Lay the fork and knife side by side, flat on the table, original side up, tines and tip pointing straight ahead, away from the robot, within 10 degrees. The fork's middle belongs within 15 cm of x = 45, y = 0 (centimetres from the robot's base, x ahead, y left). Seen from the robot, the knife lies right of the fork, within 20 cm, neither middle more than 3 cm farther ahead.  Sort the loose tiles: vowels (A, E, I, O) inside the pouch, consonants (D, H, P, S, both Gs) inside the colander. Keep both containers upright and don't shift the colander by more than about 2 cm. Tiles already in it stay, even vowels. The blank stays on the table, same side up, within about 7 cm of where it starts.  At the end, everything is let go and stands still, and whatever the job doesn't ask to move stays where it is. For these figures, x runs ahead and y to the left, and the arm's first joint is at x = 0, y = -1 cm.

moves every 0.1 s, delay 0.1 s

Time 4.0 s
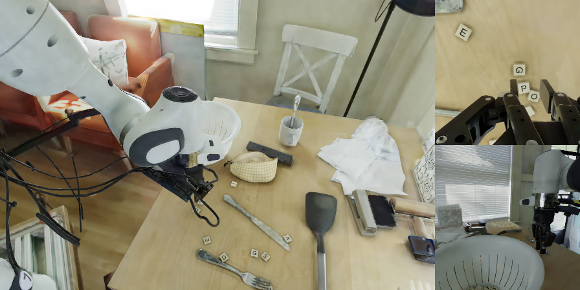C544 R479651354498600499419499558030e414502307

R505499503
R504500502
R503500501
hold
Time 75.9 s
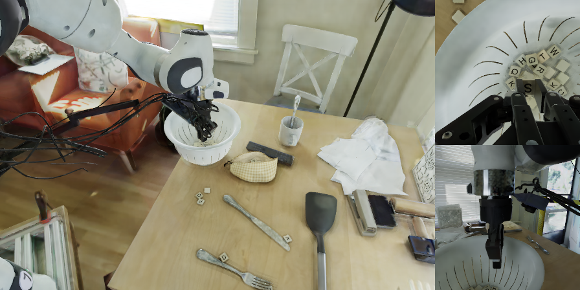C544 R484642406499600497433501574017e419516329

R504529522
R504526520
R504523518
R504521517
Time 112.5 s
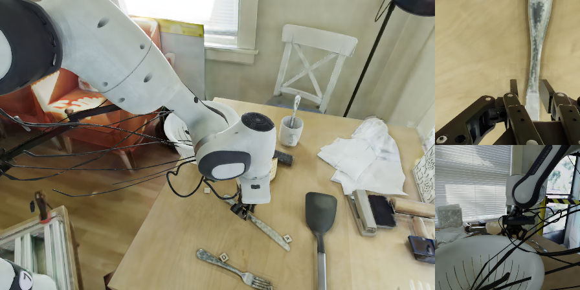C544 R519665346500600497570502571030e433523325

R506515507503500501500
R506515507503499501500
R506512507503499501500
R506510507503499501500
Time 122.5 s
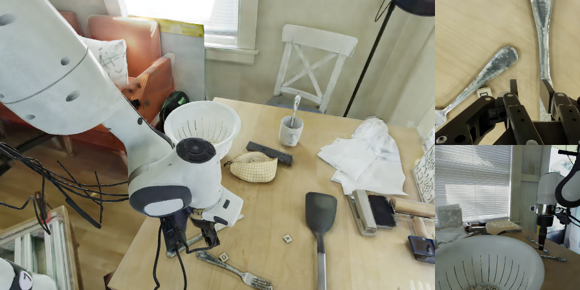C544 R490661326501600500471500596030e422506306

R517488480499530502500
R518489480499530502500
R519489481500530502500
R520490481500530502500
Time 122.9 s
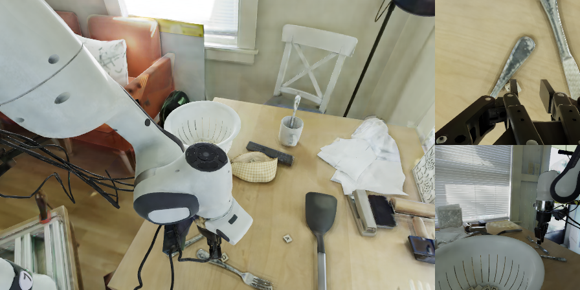C544 R496658319501600500499500600030e422506304

R519491482500529502500
R517492484500526502500
R515494486499523503500
R513496489499519503500
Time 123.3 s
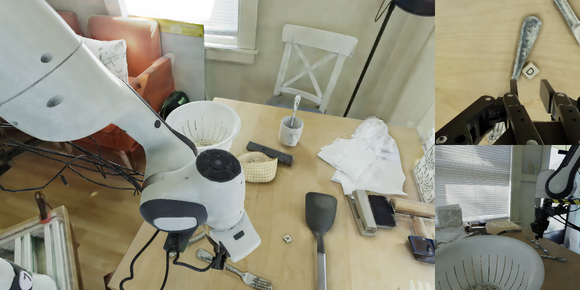C544 R500656313502600501522499598030e422506303

R511497491499516503500
R510499493499514502500
R508500494499511502500
R508500494499511503500
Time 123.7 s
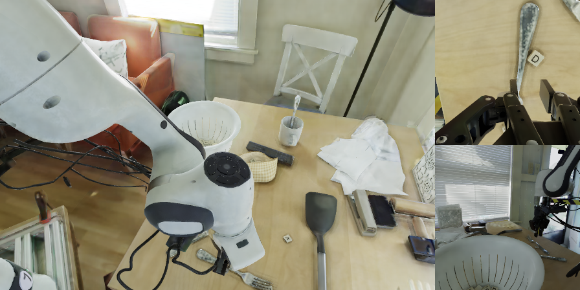C544 R503655310502600501536498593030e423506303

R508500494499511503500
R508499494499511503500
R506500495499508502500
R504500497499505502500
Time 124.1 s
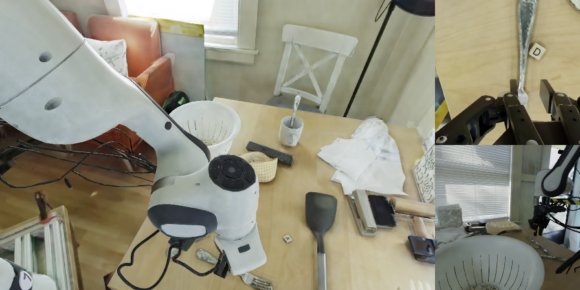C544 R505654309501600501544498590030e423506303

R503501499499504502500
R503501499499503502500
R503501499499503502500
R503500499499503502500
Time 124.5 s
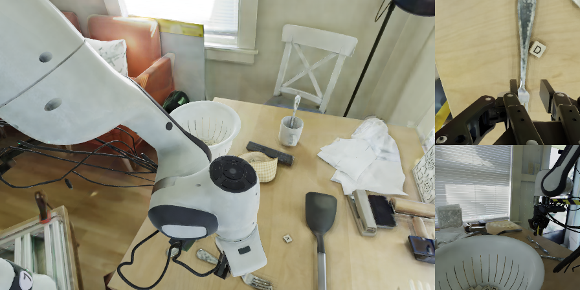C544 R505654308501600501544498590030e423506303

R502500500499502502500
hold
hold
hold
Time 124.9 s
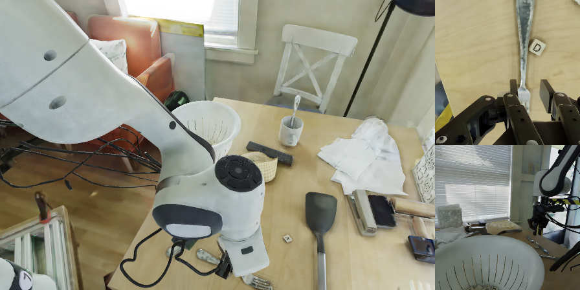C544 R506654308500600501546499589030e424507303

hold
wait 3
R500511499
R500520500
R500526500
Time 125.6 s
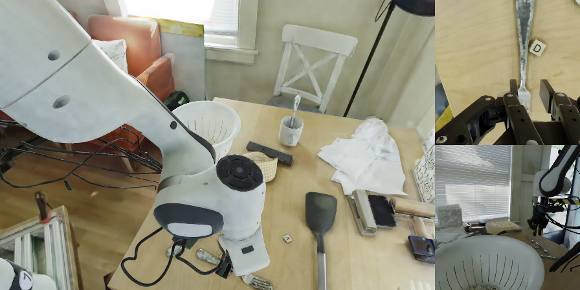C544 R505655308499600500547500588030e425507304

R502527501
R504525501
R506519501501497498500
R506515501501497498500
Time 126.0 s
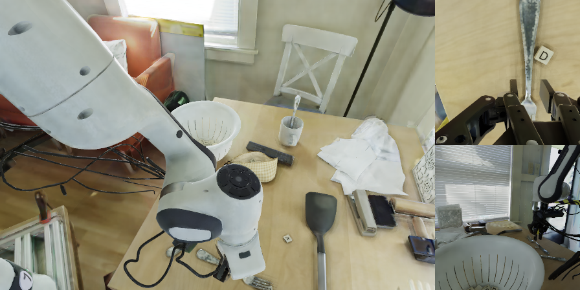C544 R504663308498600499548502588030e429511307

R506512501502497498500
R505512501502498498500
R505512501502498498500
R505511501502498498500
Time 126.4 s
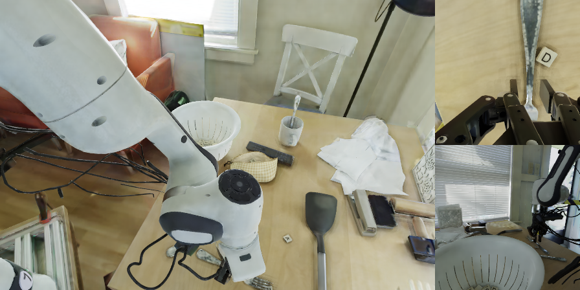C544 R504665308497600499548503588030e431512308

R505510501502497498500
R505508501502497498500
R505505501502498498500
R504503501502498498500
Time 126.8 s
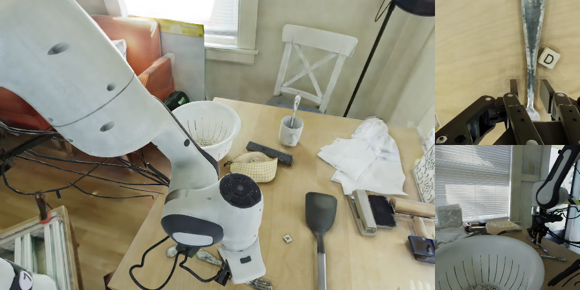C544 R504668308497600499548503588030e433514309

R504502502502498497500
R504502502502498498500
R503502502502498498500
R502502500501498498500
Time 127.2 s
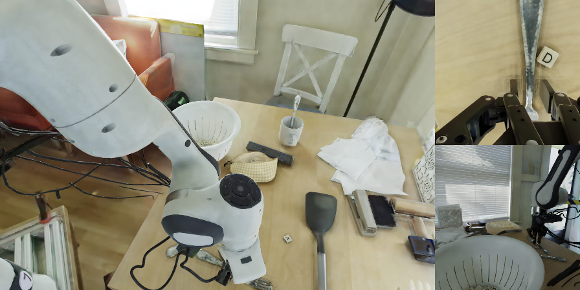C544 R505668308498600499547502588030e433514308

R502501500
hold
hold
hold
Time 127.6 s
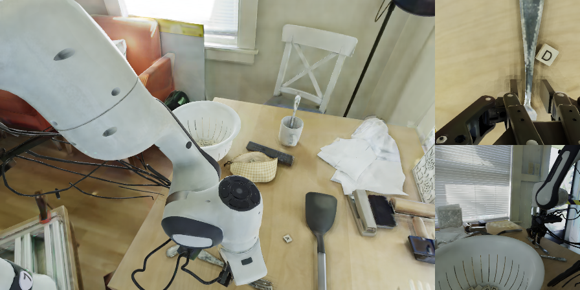C544 R506668308499600500546500589030e434514308

hold
R498500499
R498500499
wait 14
R500499500501500500470
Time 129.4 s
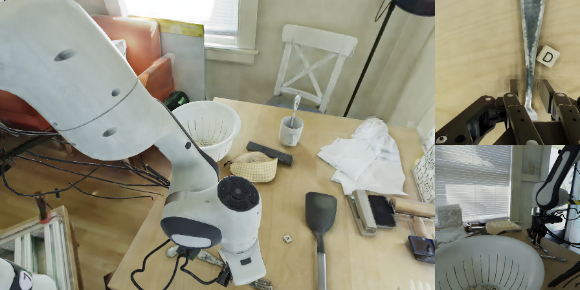C544 R505669308499600500546501589030e434514308

R500499500501500500470
R500499500500500500474
R500499500500500500483
R500499500500500500493
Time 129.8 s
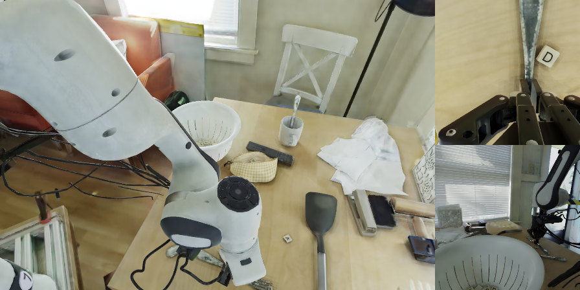C544 R505669308499600500546500589008e433514308

R500499500500500500493
R500493501500500500493
R499487501
R495474507500494500493
R489463512500489501493
R481463522499482502493
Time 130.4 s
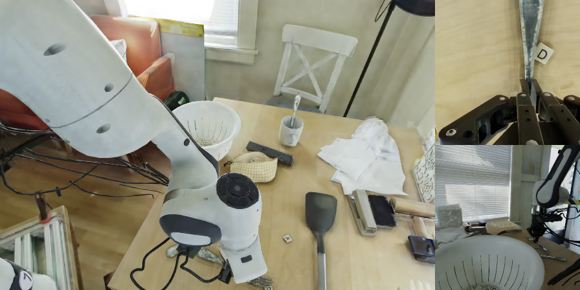C544 R506665310501600501544499590007e431512307

R475467528499477502493
R470477533499474502493
R468486534498472502493
R468492535498471502493
